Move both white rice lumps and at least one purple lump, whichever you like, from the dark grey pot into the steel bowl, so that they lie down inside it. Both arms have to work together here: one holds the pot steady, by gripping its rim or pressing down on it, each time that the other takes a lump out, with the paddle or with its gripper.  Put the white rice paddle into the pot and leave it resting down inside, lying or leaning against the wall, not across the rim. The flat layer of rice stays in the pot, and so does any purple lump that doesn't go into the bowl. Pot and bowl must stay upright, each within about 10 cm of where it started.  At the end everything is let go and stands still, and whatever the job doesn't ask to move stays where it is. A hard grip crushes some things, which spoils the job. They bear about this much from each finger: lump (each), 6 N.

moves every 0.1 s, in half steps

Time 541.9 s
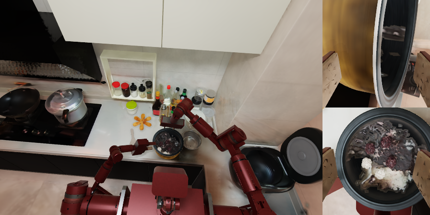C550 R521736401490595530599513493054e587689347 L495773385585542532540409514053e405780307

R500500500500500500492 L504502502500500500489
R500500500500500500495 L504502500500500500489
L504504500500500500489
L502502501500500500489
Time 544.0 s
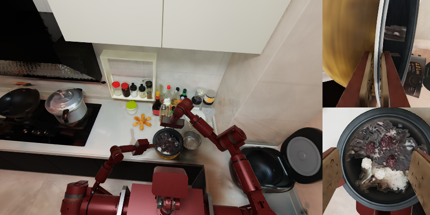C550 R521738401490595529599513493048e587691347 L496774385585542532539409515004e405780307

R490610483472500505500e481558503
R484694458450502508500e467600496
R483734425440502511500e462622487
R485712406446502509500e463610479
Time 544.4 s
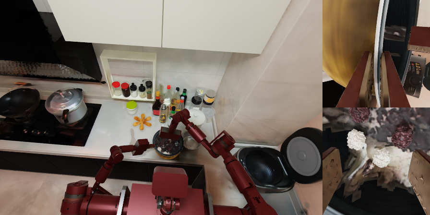C550 R518777390484599494598515487048e582708346 L496774385585542532539409515004e405780307

R490642423463502505500e473572481
R496556465486500502500e489528491
R499510493
hold
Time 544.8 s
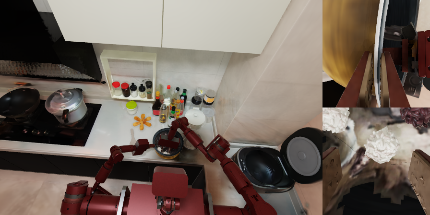C550 R517790383482597483598515485048e579716343 L496774385585542532539409515004e405780307

hold
hold
R498508499
R499518497
R501520498
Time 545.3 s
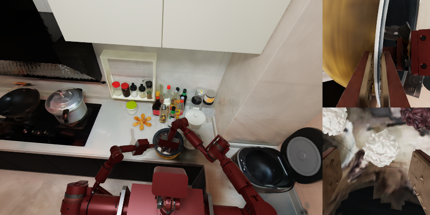C550 R517792383482597483598516485048e579717343 L496774385585542532539409515004e405780307

R501516498
R501514498
R501514498
R501512498
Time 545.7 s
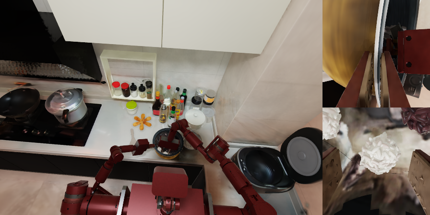C550 R517795382482597483598516485048e579719343 L496774385585542532539409515004e405780307

R501510498
R500510500
R500510500
R500508500
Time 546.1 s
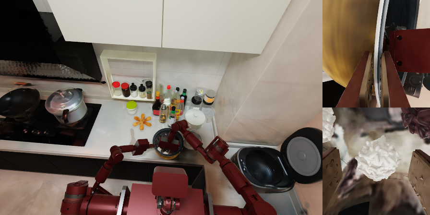C550 R517797382482597483598515485048e578720343 L496774385585542532539409515004e405780307

R500506500
R500506500
R500506500
R500506500
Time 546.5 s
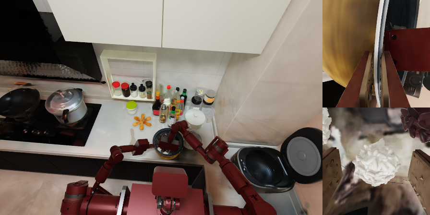C550 R517798382482597483598515485048e578720342 L496774385585542532539409515004e405780307

R500504500
R500504500
R500506500
R500504500
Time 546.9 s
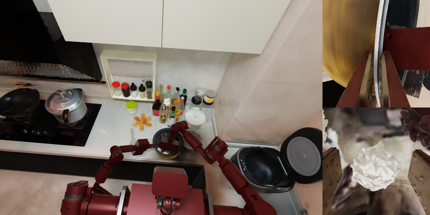C550 R517799382482597483598515485048e578720342 L496774385585542532539409515004e405780307

R500504500
R500506500
R500506500e495512496
Re495512496
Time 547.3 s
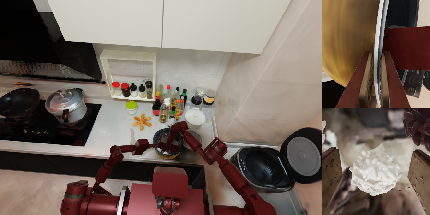C550 R517800382482597483598515485048e577721342 L496774385585542532539409515004e405780307

R501504498
R500504500
R500502500498500499481
R500500500500500500481
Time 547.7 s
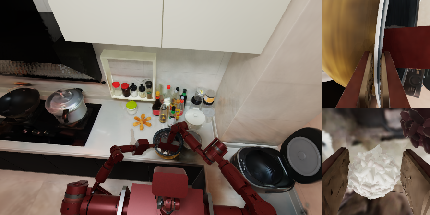C550 R517801382482597483598515485034e576722341 L496774385585542532539409515004e405780307

R500500500500500500494
hold
hold
hold
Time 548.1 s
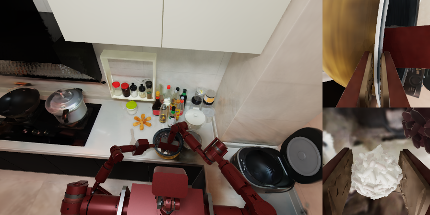C550 R517801382482597483598515485031e576722341 L496774385585542532539409515004e405780307

hold
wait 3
R500500500500500500506
R500500500500500500506
hold
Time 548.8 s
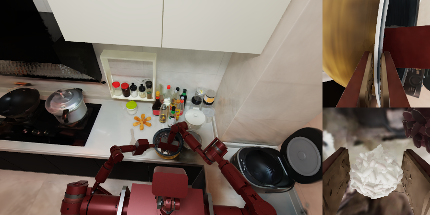C550 R517801382482597483598515485036e576721341 L496774385585542532539409515004e405780307

hold
hold
hold
R500500500500500500492
R500500500500500500492
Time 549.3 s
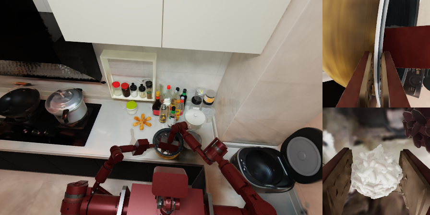C550 R517801382482597483598515485031e576721341 L496774385585542532539409515004e405780307

hold
hold
hold
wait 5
R500500500500500500506
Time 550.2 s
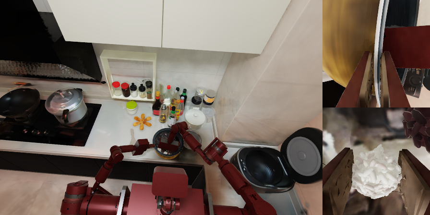C550 R517801382482597483598515485032e576721341 L496774385585542532539409515004e405780307

R500500500500500500506
hold
hold
hold
hold
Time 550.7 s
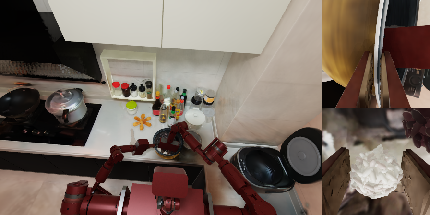C550 R517801382482597483598515485035e576721341 L496774385585542532539409515004e405780307

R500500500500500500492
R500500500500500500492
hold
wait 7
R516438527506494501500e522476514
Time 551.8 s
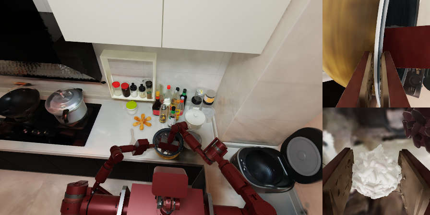C550 R517798383483597483598515486030e577720342 L496774385585542532539409515004e405780307

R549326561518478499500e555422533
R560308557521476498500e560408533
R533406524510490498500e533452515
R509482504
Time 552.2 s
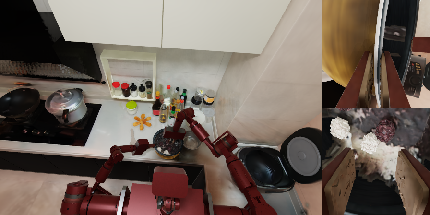C550 R526771392485598491599515499029e586708347 L496774385585542532539409515004e405780307

hold
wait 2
R495510496500500500505
R493520492498500499505
R491524490
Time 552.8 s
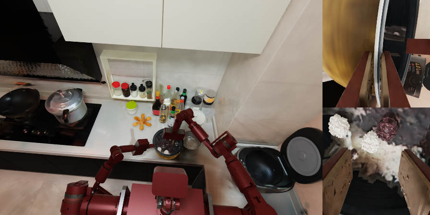C550 R525774390485598490599515499033e585709346 L496774385585542532539409515004e405780307

R490524489498502499500
R493520490
R493520490498500499509
R491520491496500498509
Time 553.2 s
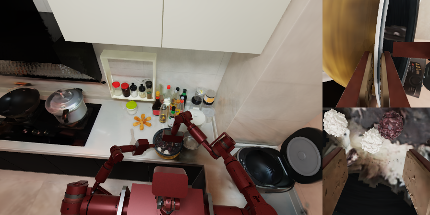C550 R523779388486598489599514498041e584712346 L496774385585542532539409515004e405780307

R491518491
R493518490
R494516493498502499500
R494514493
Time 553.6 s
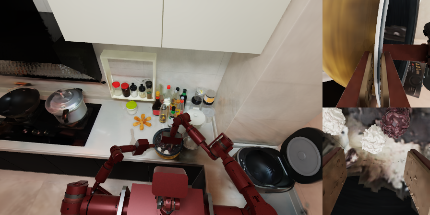C550 R522782387486598487599513497042e582713345 L496774385585542532539409515004e405780307

R494512493
R495512496
R495510496498502499500
R495508496
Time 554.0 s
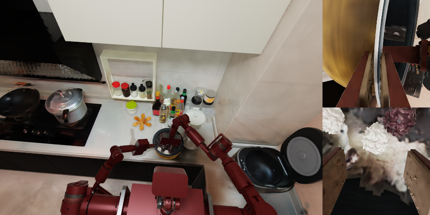C550 R521785386487598487599513496042e581714345 L496774385585542532539409515004e405780307

R497508497500500500506
R497508497500500500506
R497506497
R497506497
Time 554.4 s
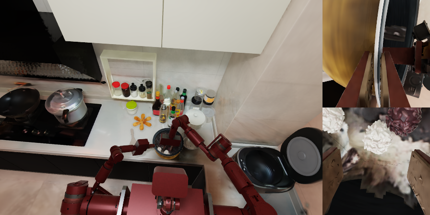C550 R520786385486598486599513496047e580715344 L496774385585542532539409515004e405780307

R499506497
R498506499
R498506499498500499500e488504497
R499504497
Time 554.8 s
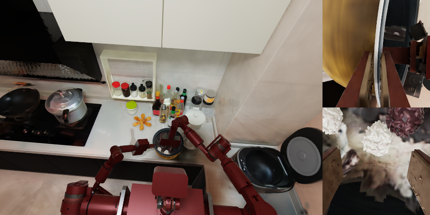C550 R520787385487598486599513496047e580716344 L496774385585542532539409515004e405780307

R496502498
R498504499
R499504497
R499504497
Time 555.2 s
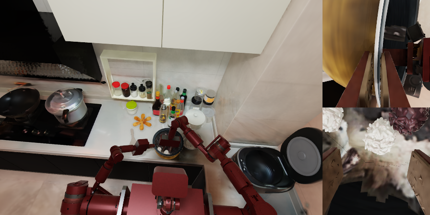C550 R519788384487598486599513496047e579717344 L496774385585542532539409515004e405780307

R499504497
R496504498
R496504498498502499500
R499504497
